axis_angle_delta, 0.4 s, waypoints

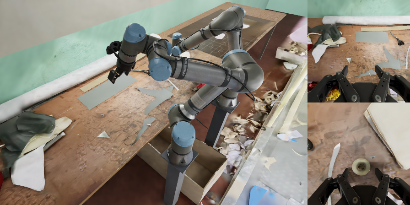R 561 -386 26, -1 0 -100, -25 -97 0, 87. L 375 375 413, 46 1 -89, 2 -100 0, 88. Camera -257 819 962, 48 -54 -69, -75 -67 0

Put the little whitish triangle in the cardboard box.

right position: -2.8 -3.0 7.5; rotation: 0.10 -0.99 -0.09 0.2; gripper: 8.8
